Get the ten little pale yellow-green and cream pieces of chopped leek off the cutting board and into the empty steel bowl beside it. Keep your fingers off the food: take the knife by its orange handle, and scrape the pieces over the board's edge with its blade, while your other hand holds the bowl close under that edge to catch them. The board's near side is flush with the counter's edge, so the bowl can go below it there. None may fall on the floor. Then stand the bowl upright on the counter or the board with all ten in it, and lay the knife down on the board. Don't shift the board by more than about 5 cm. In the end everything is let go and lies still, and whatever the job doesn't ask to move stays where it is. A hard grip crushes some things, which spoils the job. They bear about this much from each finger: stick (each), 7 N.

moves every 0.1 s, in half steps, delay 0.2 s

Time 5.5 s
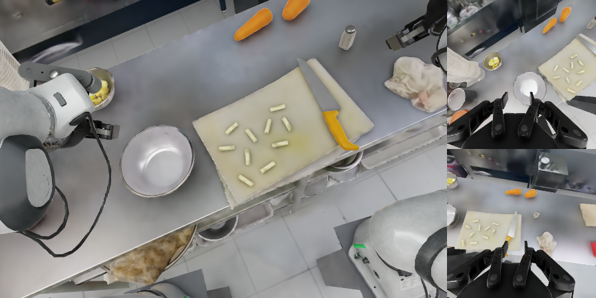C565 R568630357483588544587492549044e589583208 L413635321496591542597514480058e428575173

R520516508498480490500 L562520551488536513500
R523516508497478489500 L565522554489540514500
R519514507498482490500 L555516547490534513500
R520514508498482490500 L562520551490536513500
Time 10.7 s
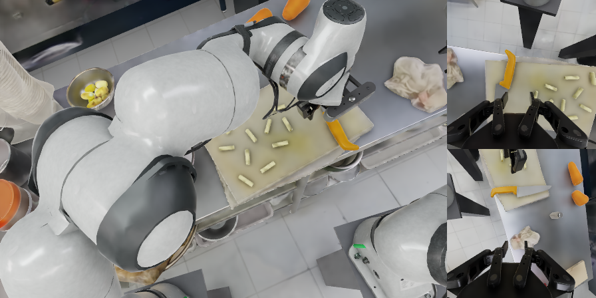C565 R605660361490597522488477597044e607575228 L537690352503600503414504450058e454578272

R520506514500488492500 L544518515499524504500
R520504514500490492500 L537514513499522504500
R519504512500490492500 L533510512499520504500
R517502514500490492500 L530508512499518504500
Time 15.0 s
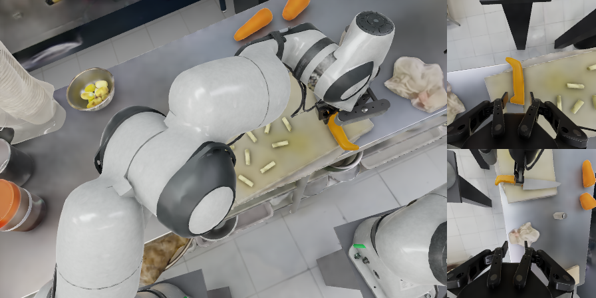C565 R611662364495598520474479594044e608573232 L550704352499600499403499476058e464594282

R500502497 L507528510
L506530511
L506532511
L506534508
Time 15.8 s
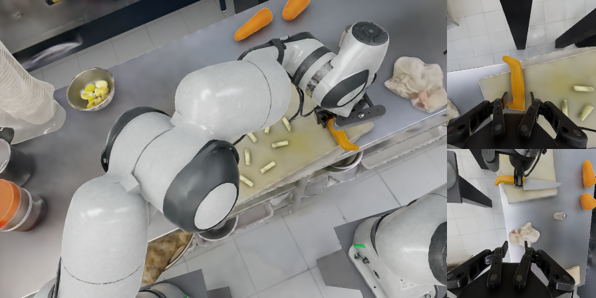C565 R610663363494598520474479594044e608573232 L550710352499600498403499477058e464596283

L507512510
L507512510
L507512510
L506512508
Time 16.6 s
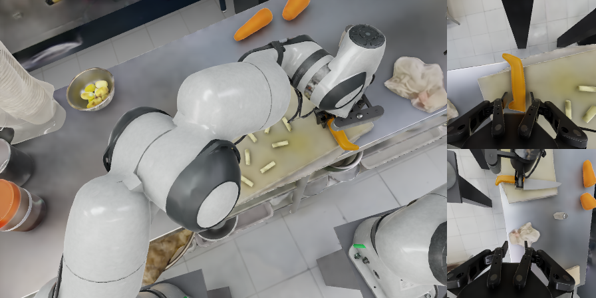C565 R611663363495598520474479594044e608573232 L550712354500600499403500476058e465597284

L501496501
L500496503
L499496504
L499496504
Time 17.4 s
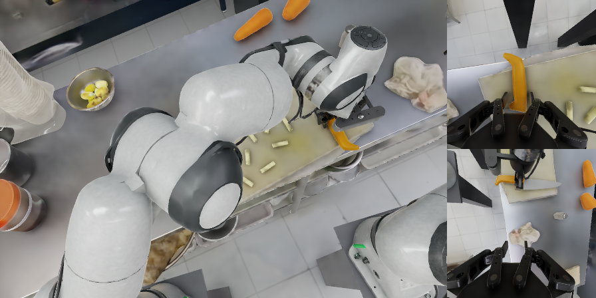C565 R611663363495598520474479594044e608573232 L551712354500600500403500475058e465597283

hold
L497500497499500501460
L497500497499500501460
L497500497499500501460
L500500497499500501460
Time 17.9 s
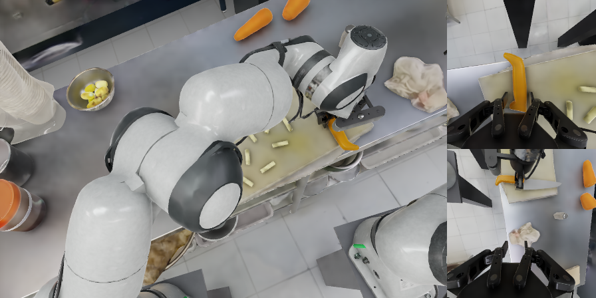C565 R611663363495598520474479594044e608573232 L551712354500600500403500475049e465597283

L500500497499500501460
L500500497500500500460
L501500499500500500460
hold
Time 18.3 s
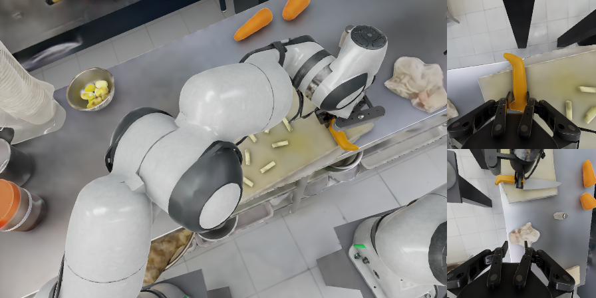C565 R611663363495598520474479594044e608573232 L551712354500600500403500475040e465597283

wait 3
L496470499499498501490
L493442499
L469430498490486504490
L446424495483474509490
L426432493476464510490
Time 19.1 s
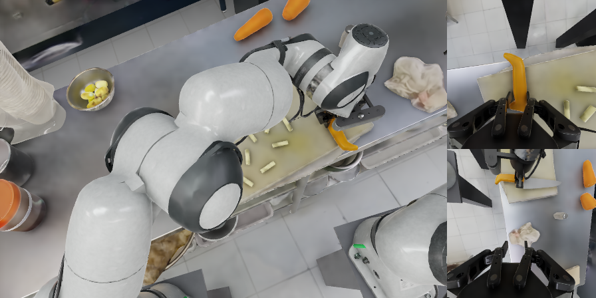C565 R611663363495598520474479594044e608573232 L550711353498600499403498475040e465597283

L418444490472460509490
R470504496501500501500 L422458489472460506490
R440506493503500503500 L428466489473460505490
R431508492 L447472486479468502490
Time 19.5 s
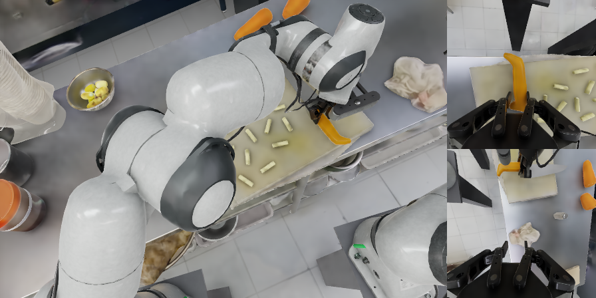C565 R610663363495598520474479594044e608573232 L539704354490599489409487461040e463595284

R418508490507502504500 L456470485480472500490
R411508492509504505500 L463470484480472500490
R405508492510504507500 L460468484480472500490
R425508492509504505500 L473470488484478499490
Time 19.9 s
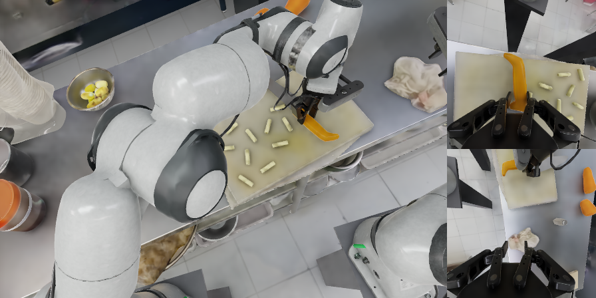C565 R602663362494598520472479594044e608574231 L529703354487597480416479450040e460595285

R422508492510504507500 L471472489484478499490
R419508492509504508500 L469472489483476500490
R408508492509504508500 L464472488480472500490
R423506493507504507500 L473474491483476498490
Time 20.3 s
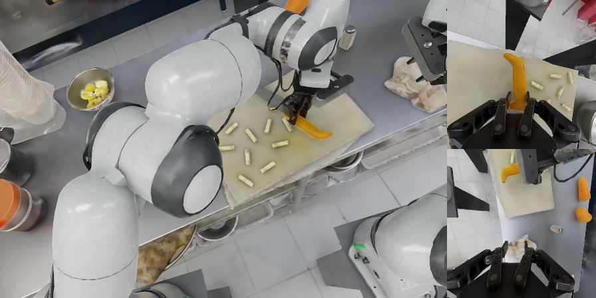C565 R589665360493597524472475593044e607576228 L522701352486595471424471442040e458595287

R418506493507504507500 L473476493483476498490
R411508495507504510500 L472476492483474498490
R398508494507504510500e517506508 L469476489482472499490
R414506495506502511500e520506511 L479480491483476498490
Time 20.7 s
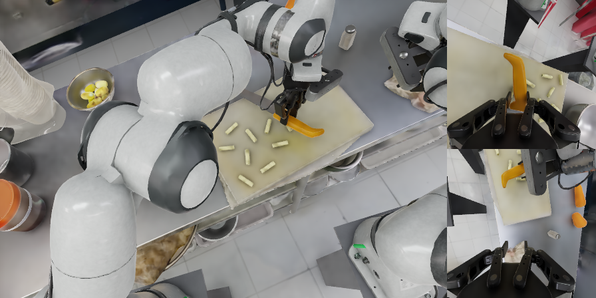C565 R578666359493596527472472592044e607577226 L515699352485592464432464436040e456595288

R408506495506502511500 L477480492483476498490
R405504495506502511500 L476480493482474496490
R395504494507502510500 L472480492480472498490
R412504493504502510500 L480482495482476496490
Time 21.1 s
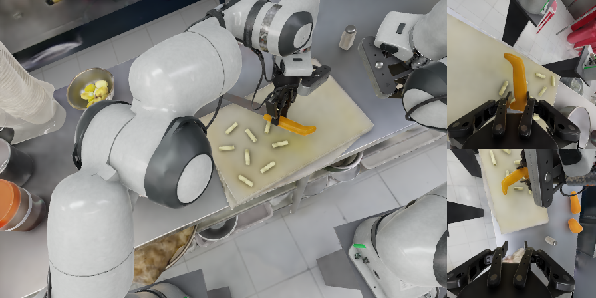C565 R568667357491595530472469591044e608577226 L509698351485589458440458432040e454596289

R409506493503502508500 L479484496483476498490
R407508493504502510500 L477482495483474498490
R394508492504502510500e505476549 L474482492480472498490
R411510495502502510500e505476549 L483482495483476495490
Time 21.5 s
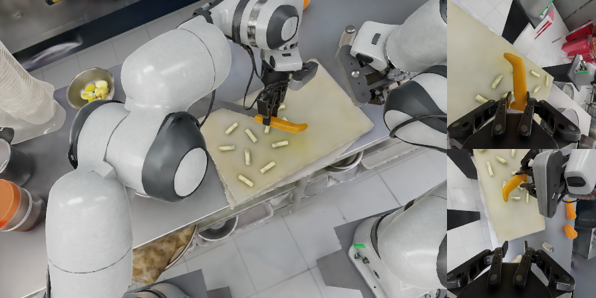C565 R555668356490594534473465590044e609576228 L502697350487585450450450429040e451597291

R408512495500502508500 L480480495483474495490
R407514499502502507500 L479480496483472498490
R400516501503502506500 L473478493482470499490
R418520502 L482480496483476498490
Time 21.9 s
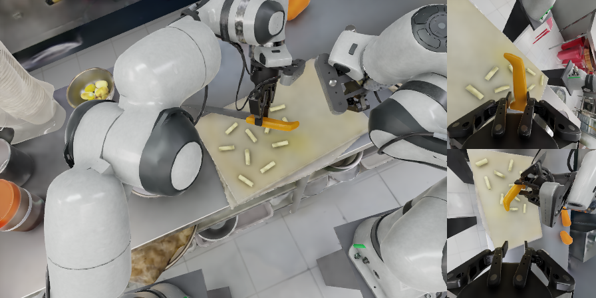C565 R543668353486592537474461588044e610576231 L496696350489582443459444428040e449598292

R415522502500502503500 L480482498484476496490
R410522502 L480482498482474496490
R397522501502502504500 L476480496480470498490
R412520502 L483480498484474496490
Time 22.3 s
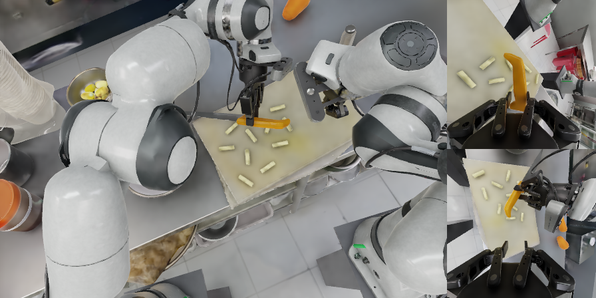C565 R533669352484591539474458587044e609572235 L490695349491578438468439428040e447598294

R408520503499502504500e442448583 L482480499484474496490
R403518506499502504500e435448585 L480480498484472496490
R391516507502502504500 L474478495480470498490
R407514508 L483480498484474496490
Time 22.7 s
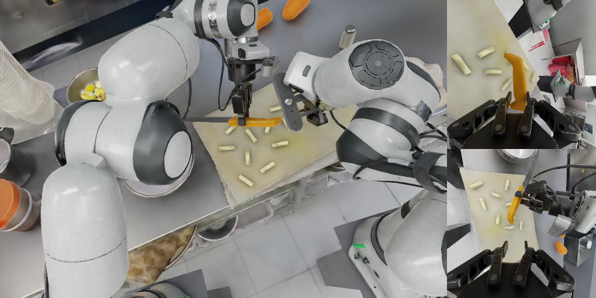C565 R520671349483589541474455586044e603567241 L484694349496573432480432429040e443600295

R404518508500502503500 L480480498484474496490
R398520508502502504500 L479480499484472496490
R388520507 L474476498482470496490
R405520506500502503500 L483478500484474496490
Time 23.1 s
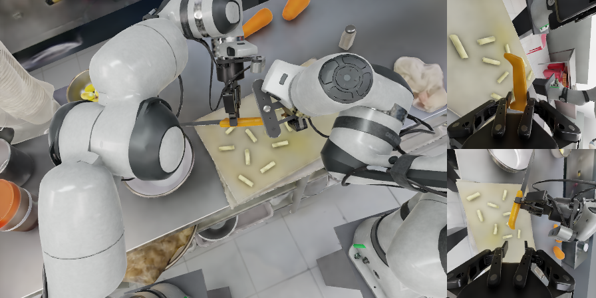C565 R509671348481588544475453584044e596562247 L477693348500568427490427432040e440601297

R401522508500502503500 L480478500484474496490
R400522509502502504500 L482478502484472496490
R398522508502502507500 L482478499484472496490
R405524509 L483480500486474495490
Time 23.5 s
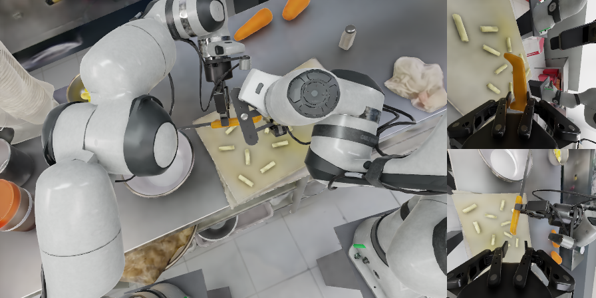C565 R499672347481587546475451583044e588559252 L472691348505564424499423436040e437602298

R417524509 L484480502486476495490
R427522510499502504500 L490480502489478495490
R434518511 L496480502489480495490
R442518511497502506500e450494552 L500480503490482493490
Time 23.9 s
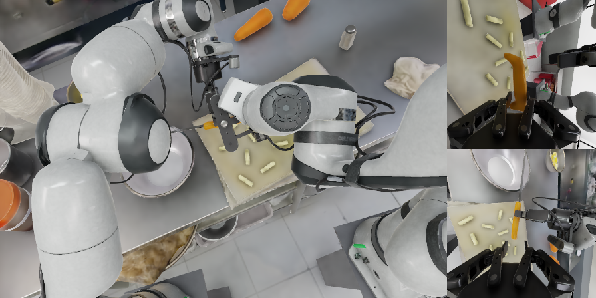C565 R487673345480585548475448582044e579557256 L466690347511559420509420441040e433603299

R449518510497502506500 L503480503491484492490
R452518510494502506500 L504482504493484490490
R452518504494500506500 L504482504494484492490
R449518501494500506500 L504482504494484492490
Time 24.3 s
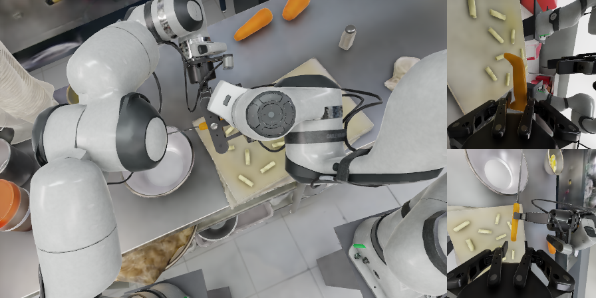C565 R482674346480584550476446581044e575557258 L463690347514557419513418444040e432604299

R449518498494500506500 L506482503493484490490
R455518498494500506500 L509482503493486490490
R462518499493500504500 L513482501494488489490
R468518502493502504500 L516484504496490490490
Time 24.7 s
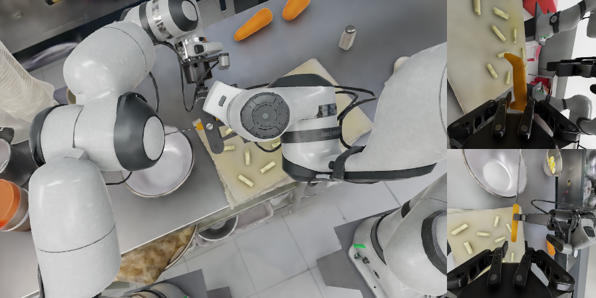C565 R480674346479584551476445580044e573556260 L461690347516556419516417446040e430604300

R470518502493502504500 L518484504497492489490
R470518502493502504500 L518484504497492489490
R470518502494502503500 L518484504497492489490
R473518502494500503500 L513486504498494490490
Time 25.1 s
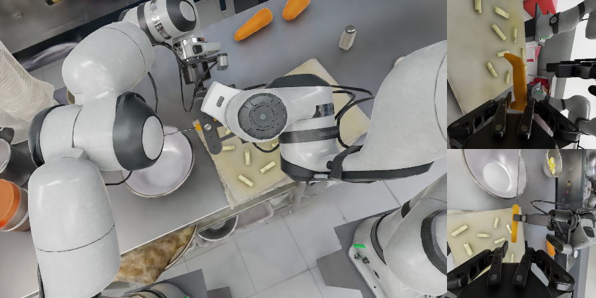C565 R479674346479584551476445580044e573556261 L460690347517555418517417447040e430604300

R480518500 L507492504500496494490
R489514500 L503496503
R497506500
hold
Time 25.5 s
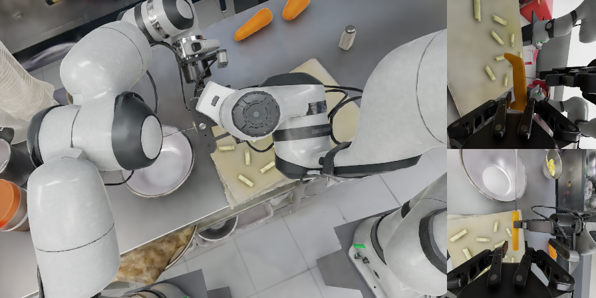C565 R475676346478584549477447582044e570556264 L463688347522554418515416448040e429604300

R506494500
R507492498
R507492498
R507492498
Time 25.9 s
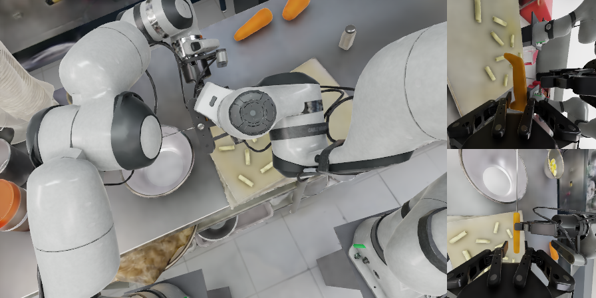C565 R474677346478585548477448582044e568556266 L463687347522554419515416449040e429604300

R507492498
R507492498
R506494497
R507496496
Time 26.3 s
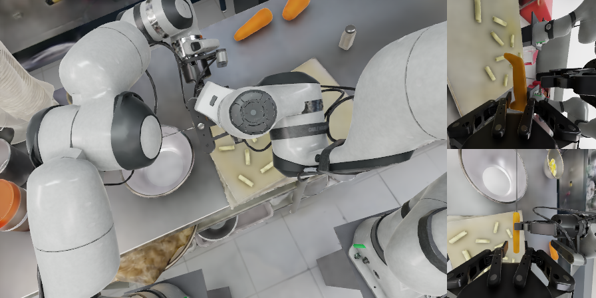C565 R474677346478585548477448582044e568556266 L463687347522554419515416449040e429604300

R507500496
R507502496
R506502497
hold
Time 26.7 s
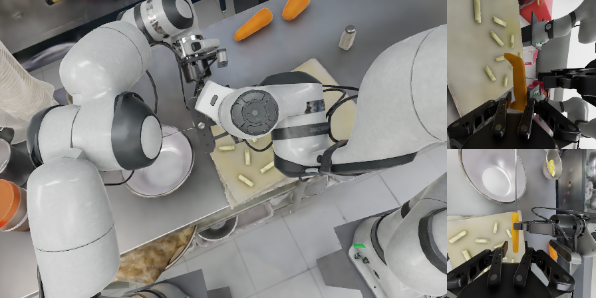C565 R475676346477584548477447582044e569556265 L463687347522554419515416448040e429604300

hold
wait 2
R497518509
R493534516
R493536516
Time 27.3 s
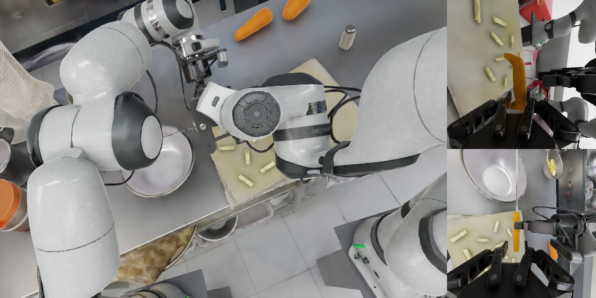C565 R475676346477585548477447582044e570556264 L463687347522554419515416448040e429604300

R489548520
R482550522
R476548525
R472542523494502503500
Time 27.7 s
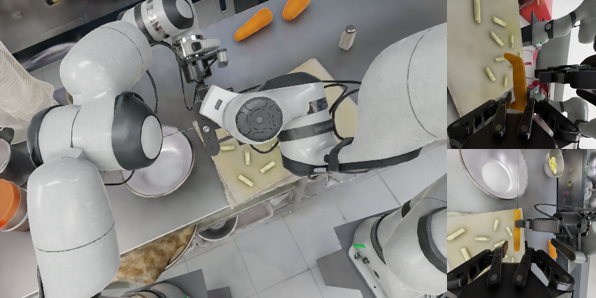C565 R477679347478584550476446580044e568556266 L463687347522554419515416448040e429604300

R471538522496502504500
R472534520
R474532519
R474532519
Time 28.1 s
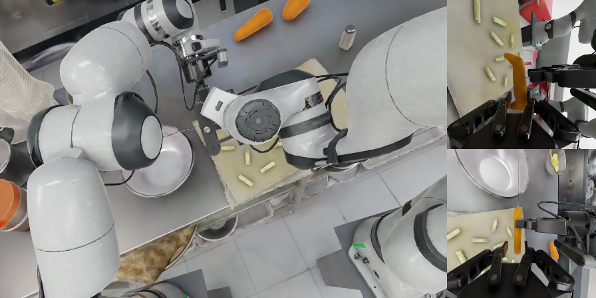C565 R476682348478584550477446581044e565556269 L463687347522554419515416448040e429604300

R474532519
R475530518494500503500
R476526513494500503500
R478522512494500503500
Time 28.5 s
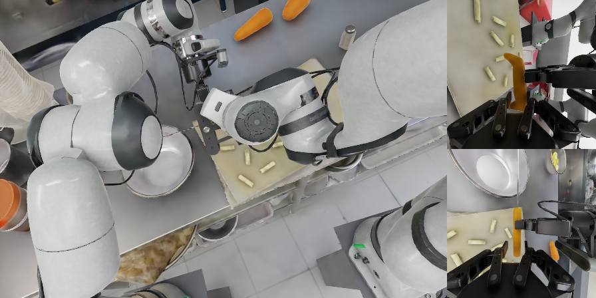C565 R475685350478583551477445580044e562557273 L463687347522554418515416448040e429604300

R480518509
R480516509
R482516507
R485516507
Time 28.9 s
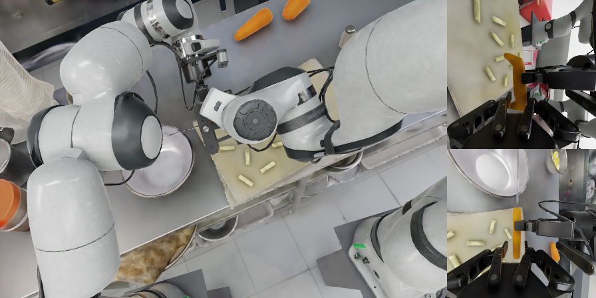C565 R475686351478584550477445581044e561557274 L463688347522554418515416449040e429604300

R489514506
R493510504
R496502502
hold
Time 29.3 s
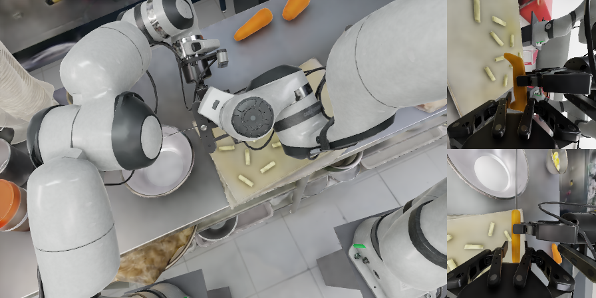C565 R473688352477584549478447582044e559558277 L463688347522554418515416449040e429604300

R503494497
R504494498
R506494497
R506494497
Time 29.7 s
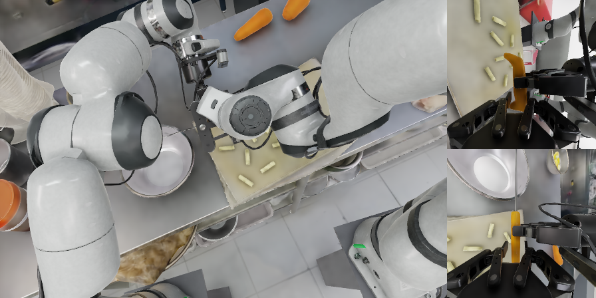C565 R472689352477585548478447582044e558558278 L463688347522554419515416448040e429604300

R506494497
R506494497
R506494497
R506494497
R506494497
R506496497
R506498497
R504500498
hold
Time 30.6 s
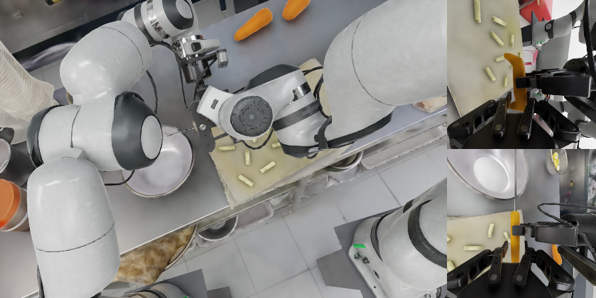C565 R472688352477584549478447582044e558558278 L463688347522554419515416448040e429604300

hold
R499502501499500499460
R499502501499500499460
R499502501499500499460
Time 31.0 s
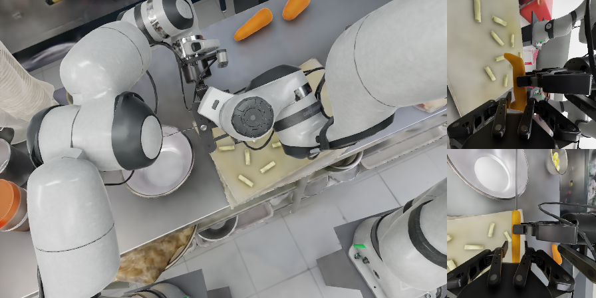C565 R473688352477584549478447582044e559558277 L463688347522554419515416448040e429604300

R499502501499500499474
R499502501499500499479
R499502501499500499479
R499502501500500500479
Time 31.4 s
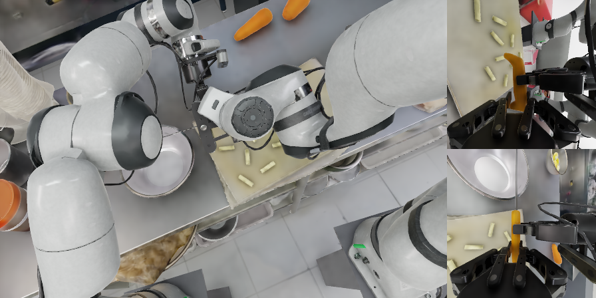C565 R473688352477584549478447582021e559558277 L463688347522554419515416448040e429604300

hold
hold
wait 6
L500498500499500499516
L500498500499500499516
